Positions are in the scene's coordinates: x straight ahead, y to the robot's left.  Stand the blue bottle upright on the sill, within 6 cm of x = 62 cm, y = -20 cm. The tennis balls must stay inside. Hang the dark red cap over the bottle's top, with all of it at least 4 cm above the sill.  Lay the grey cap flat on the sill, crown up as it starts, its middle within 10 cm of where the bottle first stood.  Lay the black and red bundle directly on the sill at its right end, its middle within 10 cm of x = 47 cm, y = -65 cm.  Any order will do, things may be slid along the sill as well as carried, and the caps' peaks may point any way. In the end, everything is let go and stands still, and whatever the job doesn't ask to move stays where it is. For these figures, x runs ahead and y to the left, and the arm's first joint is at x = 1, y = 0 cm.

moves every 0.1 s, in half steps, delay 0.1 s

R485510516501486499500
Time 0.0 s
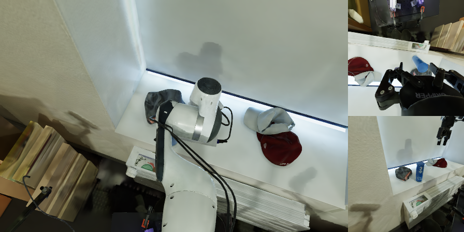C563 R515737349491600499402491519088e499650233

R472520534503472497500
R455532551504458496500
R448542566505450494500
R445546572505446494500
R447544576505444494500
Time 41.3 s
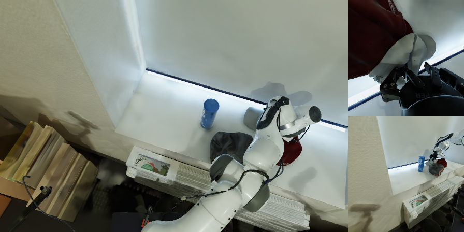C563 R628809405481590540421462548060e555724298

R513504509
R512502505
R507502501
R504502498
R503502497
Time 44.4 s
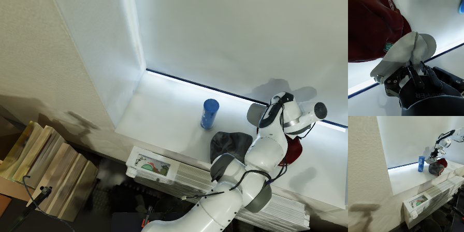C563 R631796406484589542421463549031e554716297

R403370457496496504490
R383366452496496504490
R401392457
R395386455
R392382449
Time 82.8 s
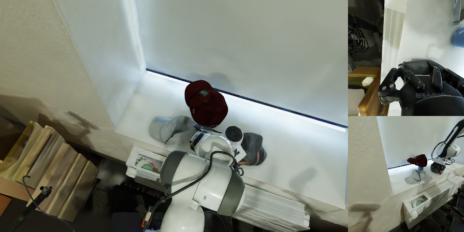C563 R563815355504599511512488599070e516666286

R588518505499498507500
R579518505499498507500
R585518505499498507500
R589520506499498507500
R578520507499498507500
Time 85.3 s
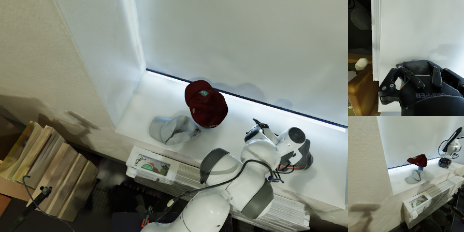C563 R624815352504599509513490599070e542683290

R524520506502498507500
R519520506503498508500
R514518508503498508500
R510518507503498508500
R507518507503498508500
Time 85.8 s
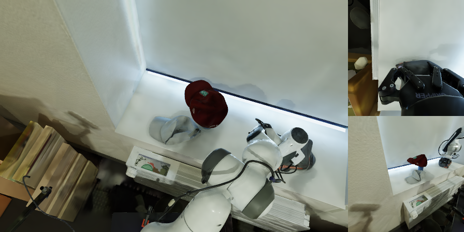C563 R626815352505599509513490599070e543685290

R506518508503498508500
R506518508503498508500
R507516507502498507500
R505512507
R503508506
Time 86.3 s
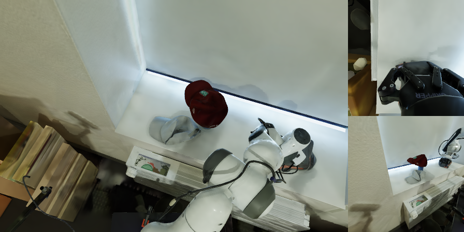C563 R627817352502600510512490599070e544687290

R499502504
R497498503
R496496502
R497496500
R496496499
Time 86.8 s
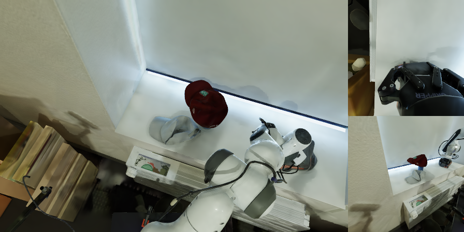C563 R628818353501599510512490599070e545688291

R496496499
R496496499
R496496499
R496496499
R497496497
R497496497
R497496497
R497496497
R497498497
R496498496
R496500496
R496500496
R496500496
R474486498
R453470501
R441428502500500500517
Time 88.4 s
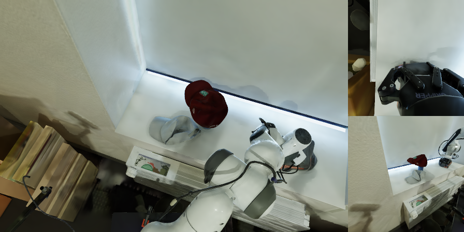C563 R626817353500599510512490599070e544686290

R436390504500500497517
R445362501500500497514
R456350492497502497505
R468370484
R478398483
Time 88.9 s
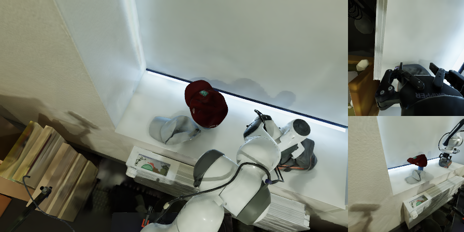C563 R617797356500599512511488599088e536675285

R489444482
R495478485
R502500489
R505508491
R508508494
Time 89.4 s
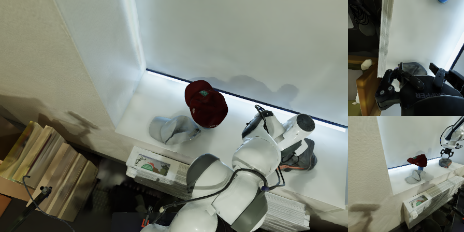C563 R614787354499599512512488599088e531668280

R508504497
R508504500
R507504501
R506504503
R506504503
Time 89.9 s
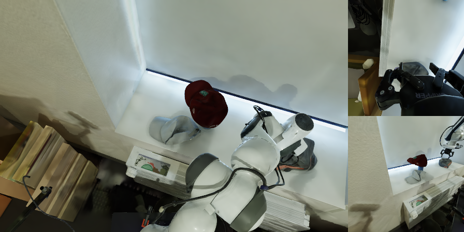C563 R614787353501600510512490599088e530668281

R506504503
R506504503
R507504504
R506502505
R506500505
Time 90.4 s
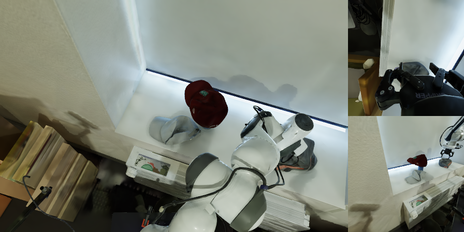C563 R614788353501600509512491599088e530668281

R504500504
R504498504
R502498504
R502498504
hold
hold
